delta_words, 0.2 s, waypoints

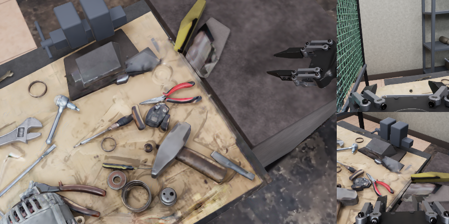R 222 622 373, -70 62 37, 43 -5 90, 44. L -424 596 -12, -36 24 90, 93 2 37, 90. Camera 846, 0 92 39, 100 0 0

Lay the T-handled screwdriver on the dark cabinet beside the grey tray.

R left 55 down 21 near 6 tipnear 3 ccw 10 tipright 5 close 2
